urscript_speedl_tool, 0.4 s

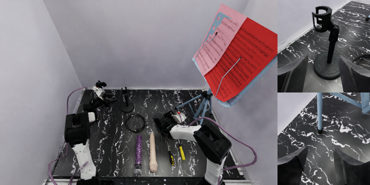R 250 772 513, 70 10 71, 62 41 -67, 45. L -179 719 624, 81 -7 58, 59 -1 -81, 54. Camera 885, 0 73 69, 100 0 0

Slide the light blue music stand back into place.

speedl(in_tool([0.000, 0.004, 0.001, 0.01, 0.00, 0.00]), a=5) # right
rq_move(128) # right
speedl(in_tool([0.000, 0.000, 0.000, 0.00, 0.00, 0.00]), a=5) # left
rq_move(103) # left
